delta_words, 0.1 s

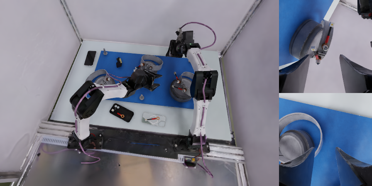R 200 799 718, -36 68 64, 93 33 16, 42. L 107 800 514, 68 44 59, 16 -87 47, 58. Camera 937, -1 88 47, 100 1 0

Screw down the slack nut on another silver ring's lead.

R left 29 down 37 away 20 tipnear 1 ccw 5 tipleft 1 open 1 L left 42 up 12 away 35 tipnear 4 ccw 3 tipright 6 open 1
